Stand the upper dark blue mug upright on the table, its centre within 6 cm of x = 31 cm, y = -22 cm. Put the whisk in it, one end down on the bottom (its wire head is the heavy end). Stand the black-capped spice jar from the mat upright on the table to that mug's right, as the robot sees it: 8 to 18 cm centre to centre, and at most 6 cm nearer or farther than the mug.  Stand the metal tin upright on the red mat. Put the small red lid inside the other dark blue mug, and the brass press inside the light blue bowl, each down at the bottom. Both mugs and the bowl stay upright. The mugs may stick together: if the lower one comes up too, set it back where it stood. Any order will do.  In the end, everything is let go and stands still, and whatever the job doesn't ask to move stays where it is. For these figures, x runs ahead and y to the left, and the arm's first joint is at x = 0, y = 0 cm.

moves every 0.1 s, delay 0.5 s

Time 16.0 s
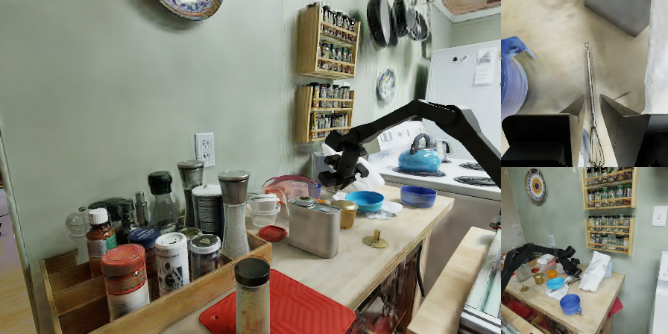C513 R584576485497588548594487531018

R500503501
R500502501500500500496
R500503500500500500495
hold
hold
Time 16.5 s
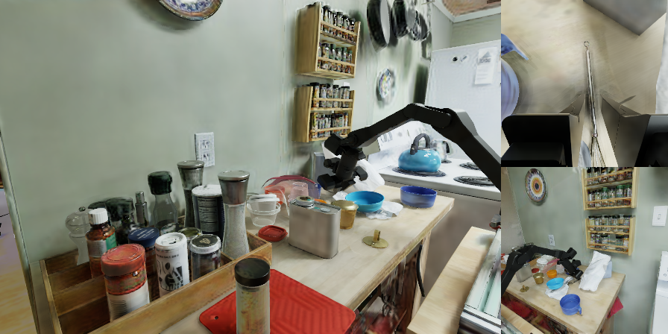C513 R584579487497588548594487530018

R500501500499500499488
R500501500499500499488
hold
hold
hold
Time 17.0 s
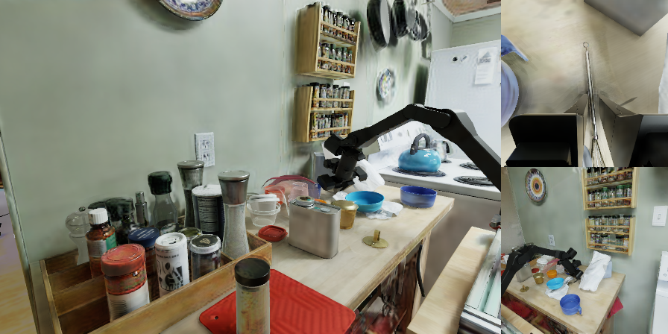C513 R584579488497587548594487530012

R505490502
R509479504
R508463499
R503452491
R494449479
R488450472
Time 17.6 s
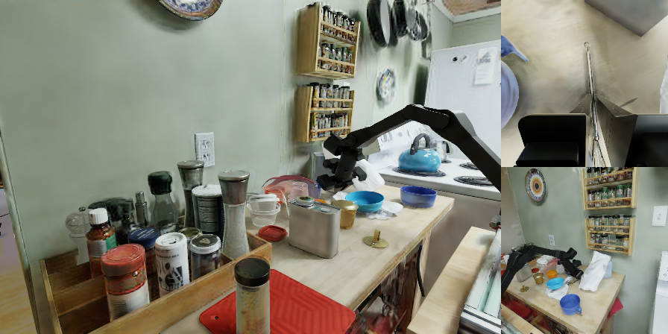C513 R584579488497588548594486530004

R486454470
R487456470
R490465477
R492474484
R496486493
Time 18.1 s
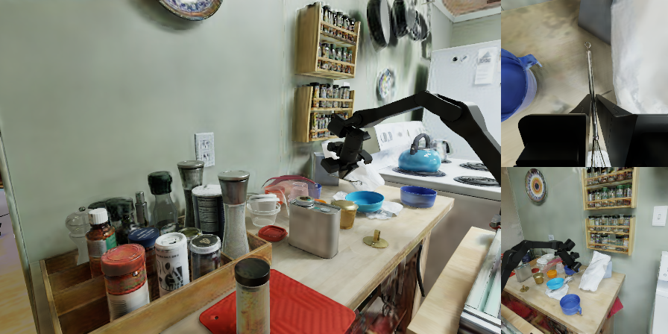C513 R584558482498588547594486531004

R499495498
R500498500
hold
hold
R500497500
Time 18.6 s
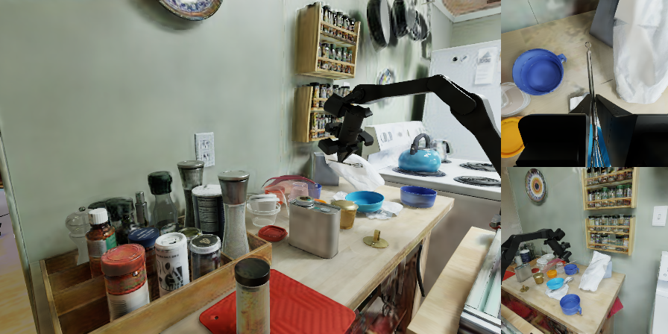C513 R579544472498588548594486531004

hold
hold
hold
hold
hold
R501500501501499501497
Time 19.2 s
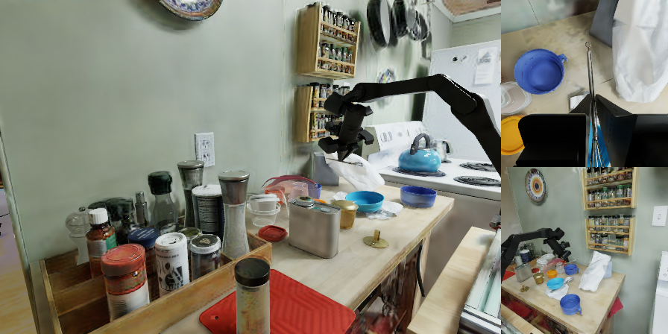C513 R579543472498588548594486531004

R506502504
R513503509501499503497
R522504512501499505497
R528504515503499506497
R533505515504498507497
R539505514505497507497
R543505512507497507497
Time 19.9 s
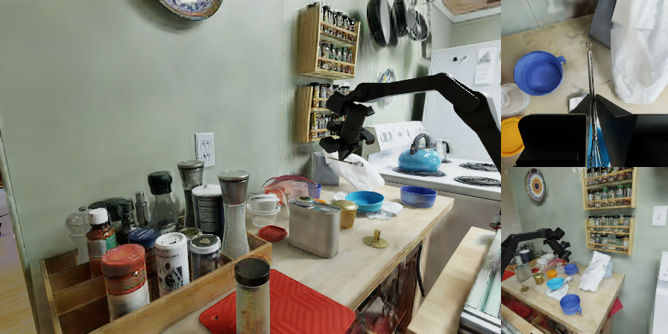C513 R582543473496587549594487531004

R546506508509497506497
R548507504510496505497
R548506499511496504497
R547505495512496503497
R543504491513496502497
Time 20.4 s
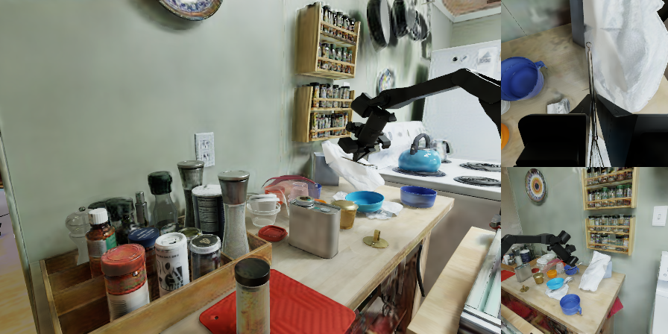C513 R598545480485583554594496533004

R540505487512497501497
R535505485512497500497
R529505485511498499497
R523504486509498499497
R517503489506499499497
